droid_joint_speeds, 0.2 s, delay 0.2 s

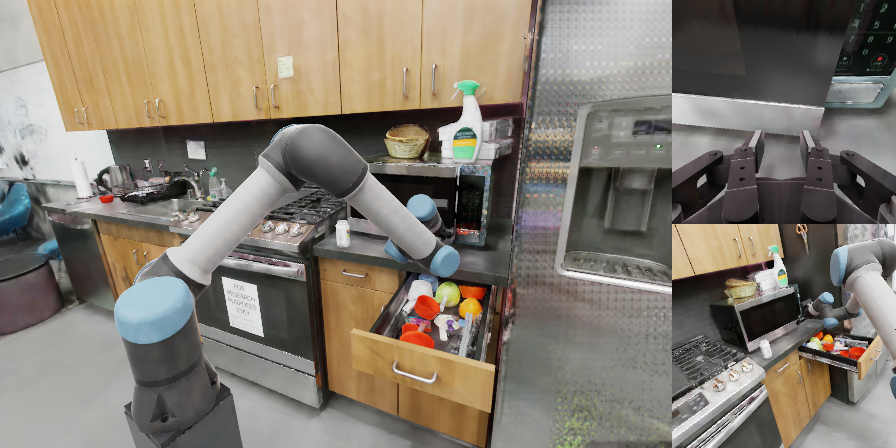R joints -210 -39 83 -183 -60 -24, 855 -192 75, 81 11 -58, 14 -99 0, 33. Camera -204 -552 483, 76 57 -31, 59 -81 -6

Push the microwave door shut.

[0.05, 0.11, -0.22, 0.09, -0.03, 0.03, 0.61]
